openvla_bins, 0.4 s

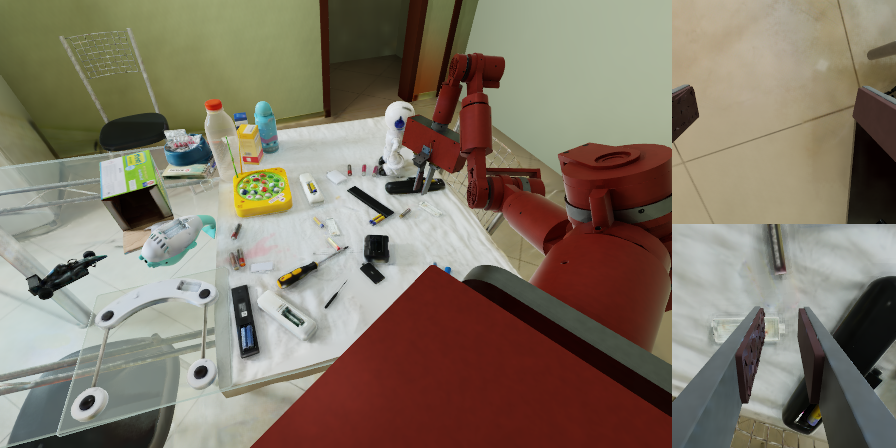R 228 -97 858, -8 75 66, -60 -56 57, 20. L -400 908 525, -17 57 81, 71 -50 50, 94. Base. Head -46 45. Camera 602, -1 -71 -70

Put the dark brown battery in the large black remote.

118 134 123 127 116 120 48 128 128 128 128 128 128 255 128 128 128 128 128
